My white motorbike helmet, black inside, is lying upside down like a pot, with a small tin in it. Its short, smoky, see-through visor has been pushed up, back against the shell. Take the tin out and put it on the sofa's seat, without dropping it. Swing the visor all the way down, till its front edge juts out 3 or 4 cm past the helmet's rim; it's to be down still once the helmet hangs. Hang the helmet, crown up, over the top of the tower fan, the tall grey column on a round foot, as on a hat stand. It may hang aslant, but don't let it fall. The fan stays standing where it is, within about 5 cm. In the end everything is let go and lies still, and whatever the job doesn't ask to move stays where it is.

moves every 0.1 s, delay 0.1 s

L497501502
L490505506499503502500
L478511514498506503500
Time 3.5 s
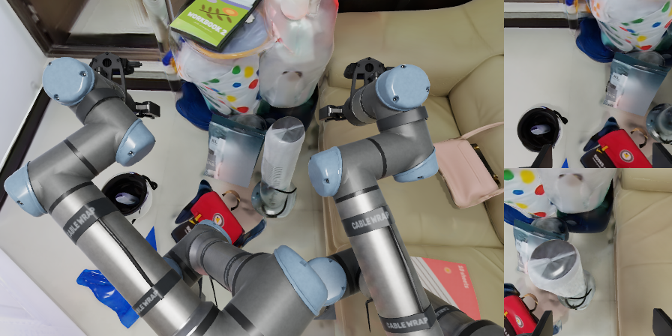C561 R560664379498588548600501502088 L425663377499588548600499503087

L463520523496510506500
L447530532494514508500
L433542540493518510500
L420555547491522511500
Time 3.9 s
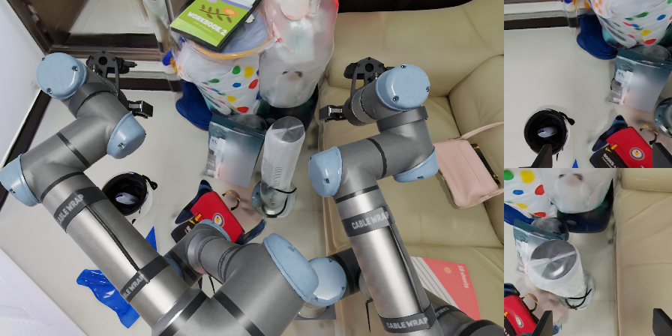C561 R560664379498588548600501502088 L416669383499589545600504494087

L410570552490525512500
L429558541492520510500
L424571541491523510500
L420586542490526511500
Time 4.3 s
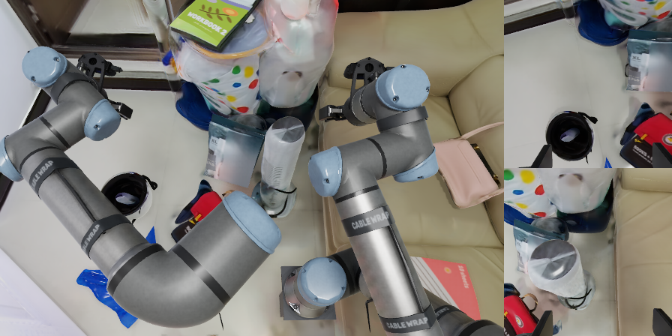C561 R560664379498588548600501502088 L399682393499592539597511477087

L436571533492521508500
L430589534491525509500
L426607533490528509500
L441589525492523507500
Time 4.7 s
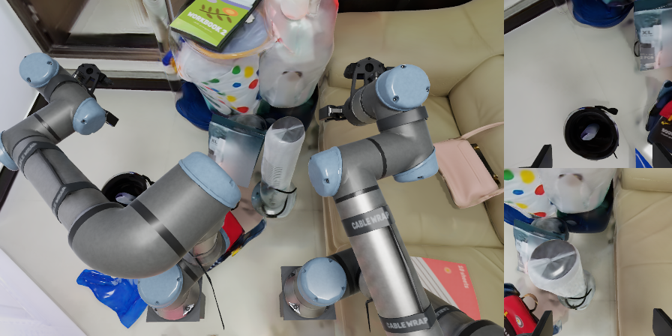C561 R560664379498588548600501502088 L382700402499595532589516457087

L438608524490527508500
L438625520489530508500
L452603515491524506500
L452620511490528506500
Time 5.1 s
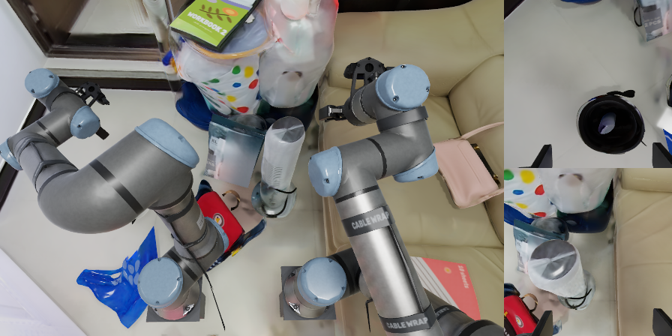C561 R560664379498588548600501502088 L366726408499597525576517437087

L455633505489530506500
L466608503492524504500
L469622497491527504500
L474630492490529503500
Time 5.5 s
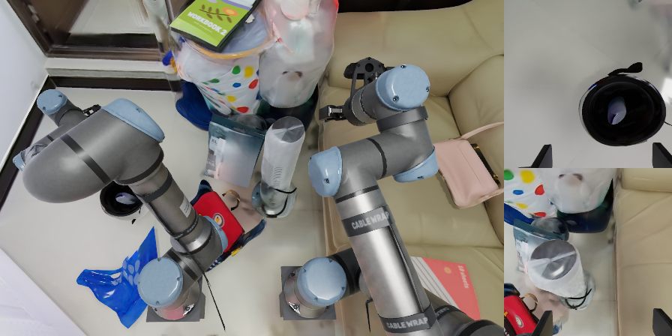C561 R560664379498588548600501502088 L355758410499599516557514419087

L481604492492523503500
L485612487492525502500
L490614482492525502500
L494619478492526501500
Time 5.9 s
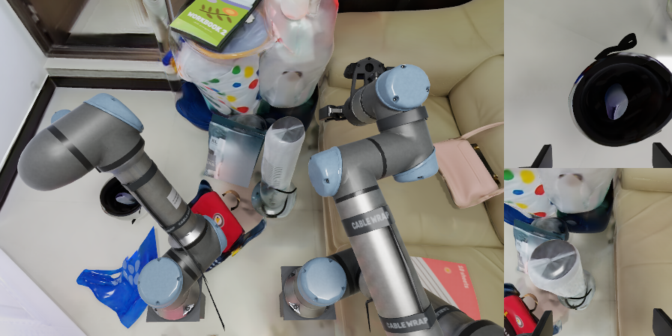C561 R560664379498588548600501502088 L351782408499600510540509409087

L499616475492525501500
L502604475492523500500
L505586477494519500500
L505563482495514500500
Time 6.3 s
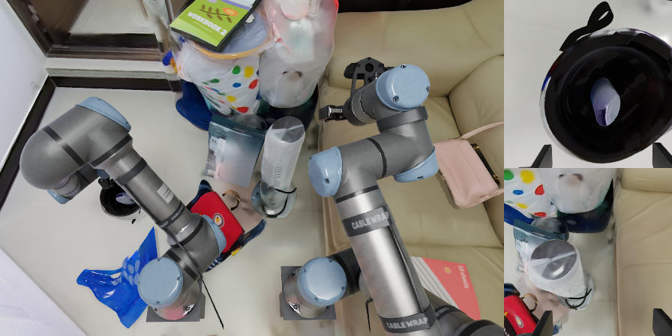C561 R560664379498588548600501502088 L350809403500600503520503402087

L503540488497509500500
L502523493498505500500
L500512496
L500506498
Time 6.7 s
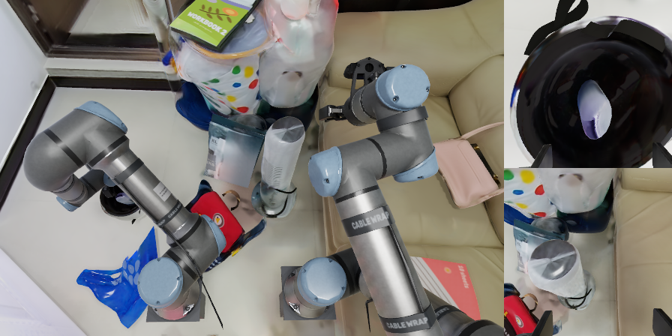C561 R560664379498588548600501502088 L351822399500600500511500401087

L500503499
L500502500
hold
hold
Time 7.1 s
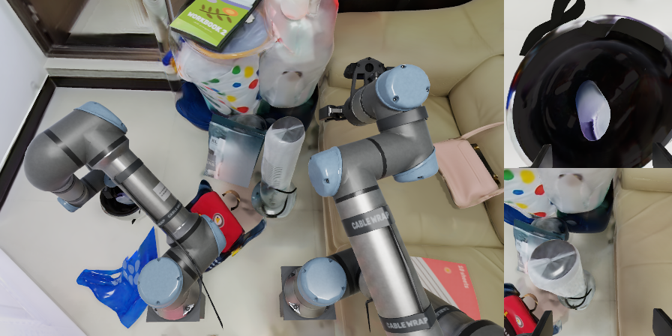C561 R560664379498588548600501502088 L351822399500600500510500401087

hold
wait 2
R501499496500503503460 L499506500
R501499492500505505460 L498512500
R501498492500506506460 L498513500
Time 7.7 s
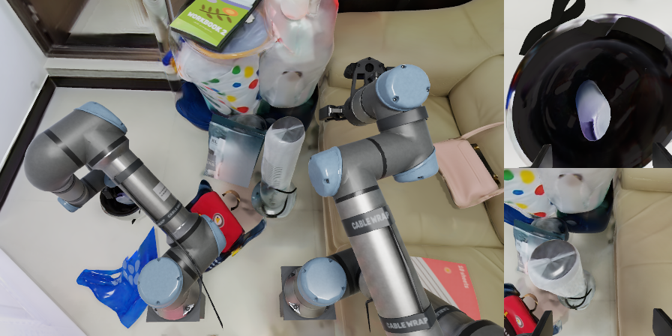C561 R560664379498588548600502501088 L351823399500600500510500401087

R502499489501507508490 L497516500
R502498488501508509460 L496518500
R502498486501509510460 L496521501
R502498485501510510460 L496523501
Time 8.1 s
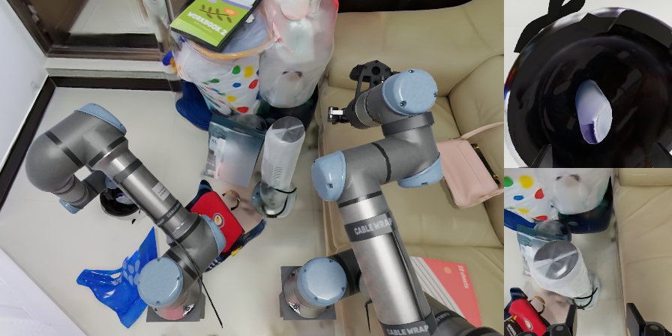C561 R561663376495587549599509495048 L350827399500600500510500401087

R502498488501508508460 L497518501
R502498488501509509460 L497519500
R502498487501509509473 L496519500
R502498486501510510488 L496521500
